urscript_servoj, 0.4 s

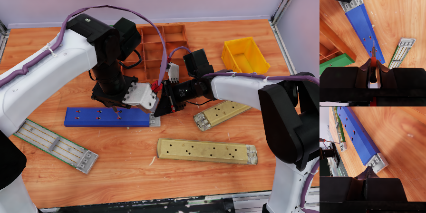R joints 24 119 72 -11 -49 8, 331 -9 38, 0 83 -56, 51 -48 -71, 0. L joints -33 111 102 -81 8 77, 306 118 145, -8 -12 -99, -94 35 3, 13. Camera 7 -1 697, 46 -2 -89, -1 -100 2
servoj([0.4256, 2.0835, 1.2556, -0.1937, -0.8513, 0.1398]) # right
rq_move(255) # right
servoj([-0.5786, 1.9350, 1.7889, -1.4151, 0.1310, 1.3466]) # left
rq_move(217) # left

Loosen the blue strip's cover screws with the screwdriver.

servoj([0.4189, 2.0808, 1.2730, -0.2223, -0.8807, 0.1522]) # right
servoj([-0.6388, 1.9584, 1.7956, -1.4081, 0.0174, 1.3948]) # left
rq_move(255) # left
